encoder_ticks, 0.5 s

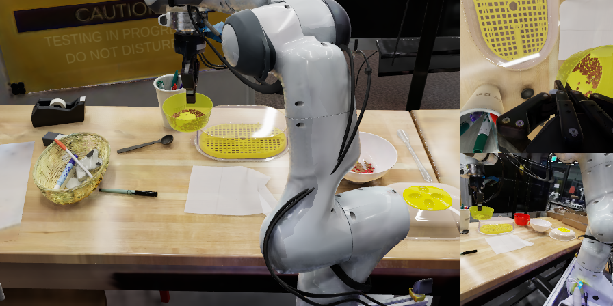R joints 5 25 3 -84 5 95 -63, 610 112 156, -26 8 -96, -90 34 27, 3. Camera -654 353 917, 78 -21 -59, -26 -97 0
2106,2328,2088,1091,2107,3135,1332,3

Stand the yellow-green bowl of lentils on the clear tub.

2007,2437,2056,1252,2093,3068,1202,0
